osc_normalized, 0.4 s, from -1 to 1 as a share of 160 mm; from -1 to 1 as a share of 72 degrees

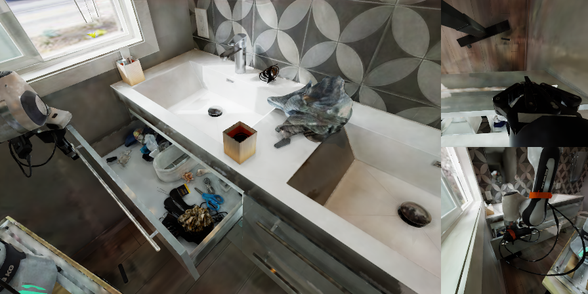R 337 278 -121, 7 1 -100, 31 95 3, 0. Camera 118 -495 448, 61 36 -71, 46 -89 -6

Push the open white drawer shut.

[0.399, -0.114, -0.003, -0.011, -0.039, 0.003, 1.00]
